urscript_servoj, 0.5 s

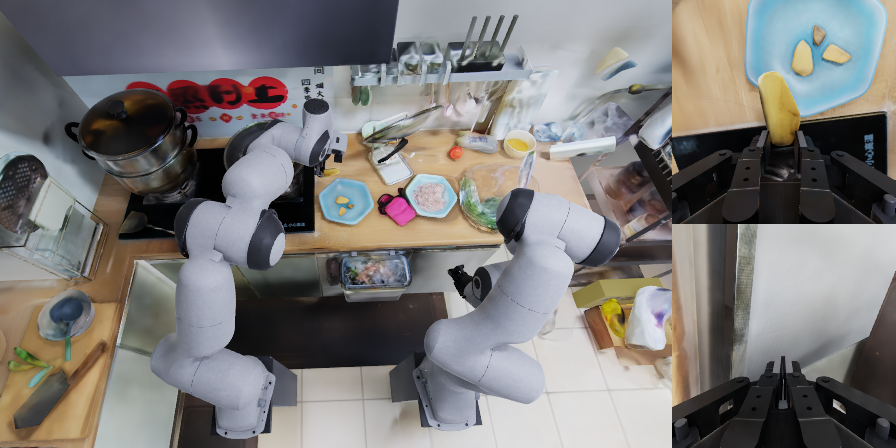R joints -28 37 -4 -151 138 128 -139, 352 -425 270, 68 17 -71, -69 -17 -70, 2. L joints -22 34 1 -91 3 129 31, 668 52 518, 9 2 -100, -98 17 -8, 22. Camera -85 6 1531, 47 0 -88, -3 -100 -2
servoj([-0.4825, 0.6381, -0.0735, -2.6347, 2.4023, 2.2359, -2.4339]) # right
rq_move(250) # right
servoj([-0.3857, 0.5904, 0.0146, -1.5861, 0.0523, 2.2504, 0.5455]) # left
rq_move(188) # left

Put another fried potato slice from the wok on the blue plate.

rq_move(255) # right
servoj([-0.4722, 0.6641, -0.0274, -1.6647, 0.0223, 2.3230, 0.4154]) # left
rq_move(254) # left
